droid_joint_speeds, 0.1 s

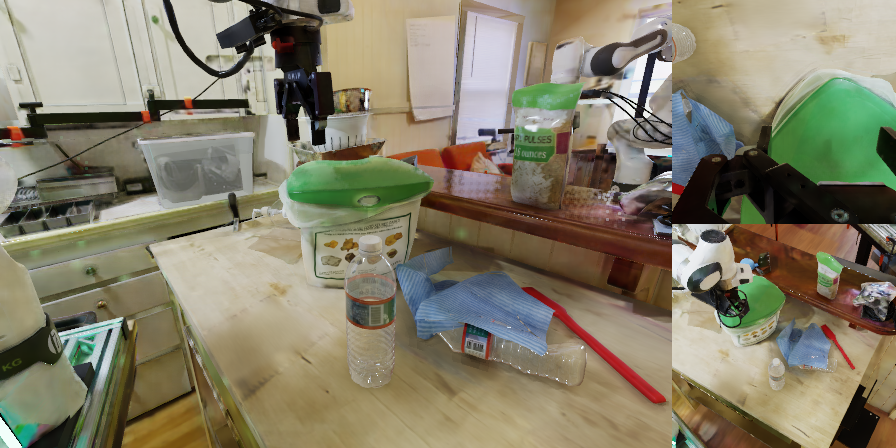R joints 4 -20 -2 -128 1 110 -10, 460 26 294, 4 3 -100, -20 98 2, 79. Camera 290 -517 347, 35 88 -33, 92 -38 -4

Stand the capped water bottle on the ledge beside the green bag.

[-0.25, -0.60, -0.50, -0.83, -0.01, 0.99, -0.58, 0.12]
